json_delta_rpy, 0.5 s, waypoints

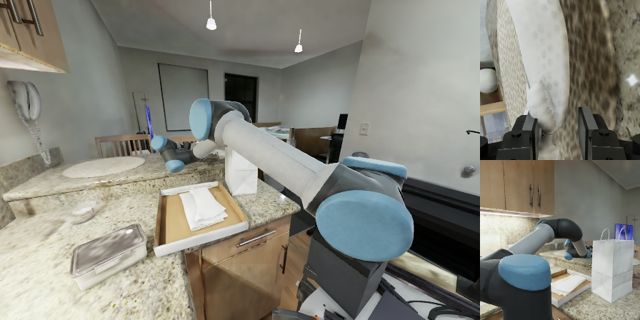R 880 218 58, 64 -64 -43, -30 31 -90, 24. Camera -130 440 323, 82 -50 -29, -52 -86 1

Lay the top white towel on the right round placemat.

{"arm": {"position": {"x": -0.7, "y": 0.6, "z": -4.5}, "rotation": {"roll": -0.2, "pitch": 0.3, "yaw": 0.0}, "grip": 0.00}}
